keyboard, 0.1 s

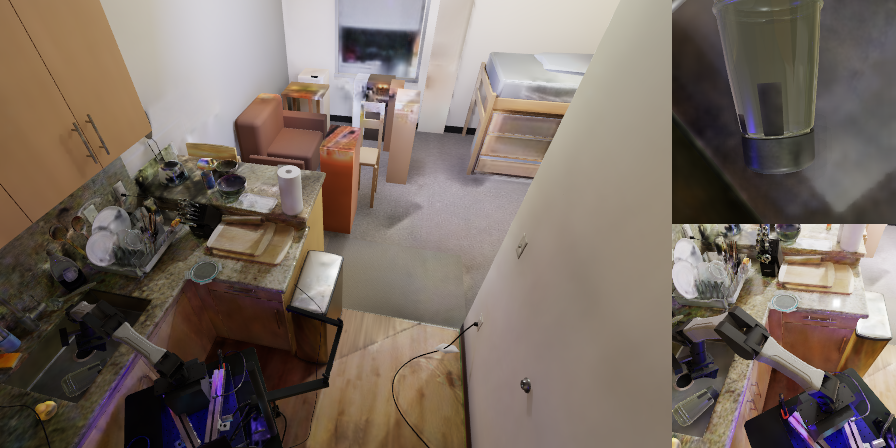R -1090 1484 773, -19 94 -27, -63 10 77, 73. Camera 1499, 0 68 73, 100 0 0

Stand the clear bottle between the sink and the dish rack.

> a1 f3 s3
